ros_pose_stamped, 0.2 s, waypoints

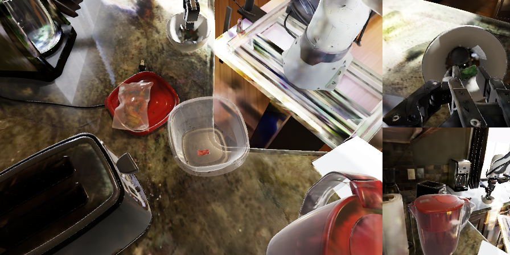R 231 -269 87, 1 0 -100, 53 85 0, 27. Camera 590 139 554, -30 -33 -89, -74 67 0
pose: {position: {x: 0.2308, y: -0.2695, z: 0.0874}, orientation: {x: 0.278, y: 0.961, z: 0.000, w: 0.004}}
gripper: {position: 0.0271}

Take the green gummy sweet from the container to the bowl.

pose: {position: {x: 0.2316, y: -0.2713, z: 0.0556}, orientation: {x: 0.279, y: 0.960, z: 0.000, w: 0.000}}
gripper: {position: 0.0004}
